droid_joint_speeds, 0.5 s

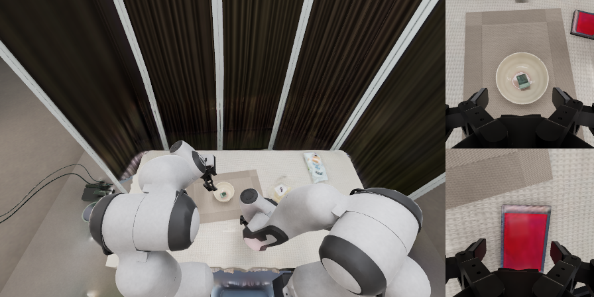R joints 2 -3 36 -165 -11 153 15, 258 -68 59, -3 -18 -98, -20 -96 19, 85. L joints 5 0 -11 -142 -41 138 68, 461 136 158, 0 -44 -90, -100 -5 2, 85. Camera -63 73 1067, 64 2 -77, -1 -100 -3

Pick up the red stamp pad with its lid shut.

[0.00, 0.00, 0.00, 0.00, 0.00, 0.00, 0.00, 0.00, 0.02, -0.21, 0.11, -0.23, -0.32, -0.22, 0.63, 0.00]
